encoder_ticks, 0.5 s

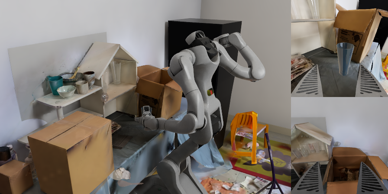R joints -125 -9 140 -167 140 -67 1, 263 -324 565, 93 3 -37, 2 -100 -2, 118. L joints 113 18 2 -122 -1 4 -36, 357 20 147, 62 -71 -34, -75 -67 2, 119. Camera -683 1458 956, 55 -76 -34, -81 -58 0
631,1948,3638,148,3645,1289,2055,118,3339,2249,2072,658,2041,2092,1639,119

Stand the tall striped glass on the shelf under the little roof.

631,1948,3638,148,3645,1289,2055,118,3301,2250,2107,681,2068,2098,1642,119
